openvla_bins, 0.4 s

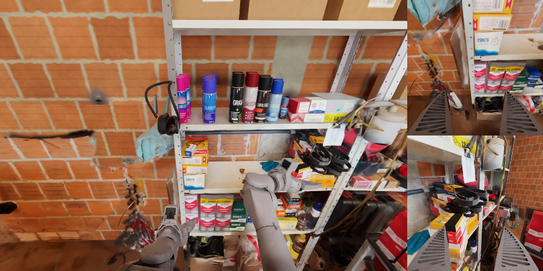R 450 180 731, 85 2 53, 48 40 -78, 119. L -104 355 686, 0 20 98, 100 2 0, 119. Base. Camera 685, 0 -89 -45

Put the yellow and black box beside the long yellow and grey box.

128 128 128 128 128 128 253 128 128 128 128 128 128 254 141 138 128
